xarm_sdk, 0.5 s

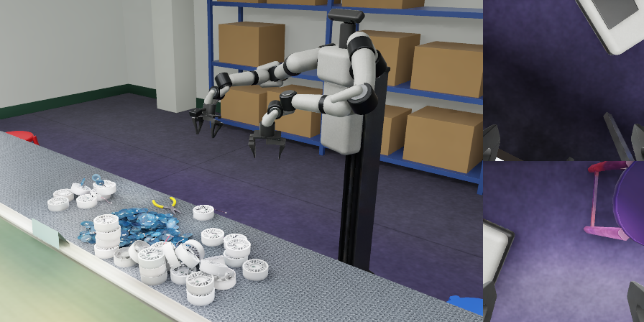R 442 -433 157, 24 10 -97, 42 -91 1, 89. L 383 8 181, -7 -11 -99, -83 56 0, 90. Base. Camera 1323 1571 824, -44 -83 -34, -88 47 0
right.set_servo_cartesian([442.2, -432.6, 157.1, 179.6, -14.9, 24.9])
right.set_gripper_position(841)
left.set_servo_cartesian([383.1, 7.8, 180.9, 180.0, -7.5, -124.3])
left.set_gripper_position(845)
base.move(0.0, 0.0, 0.0)

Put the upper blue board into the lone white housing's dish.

right.set_servo_cartesian([442.2, -432.4, 157.2, 179.5, -14.9, 25.0])
left.set_servo_cartesian([383.4, 7.8, 181.1, 180.0, -7.5, -124.2])
left.set_gripper_position(844)
base.move(24.5, -1.8, 0.8)
